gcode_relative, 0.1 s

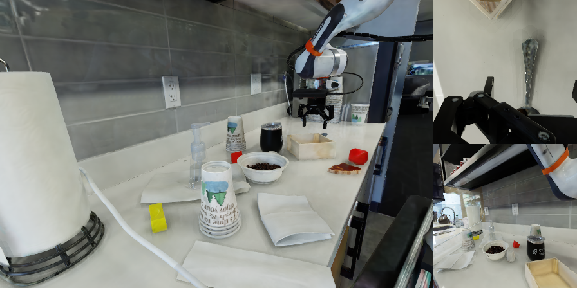R 508 -353 66, -1 -1 -100, 100 7 -2, 88. Camera 44 558 302, 76 -58 -30, -62 -79 -6

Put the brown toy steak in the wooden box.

G91 G1 X-15.1 Y22.0 Z6.6 A0.1 B0.1 C-2.5 S87.5
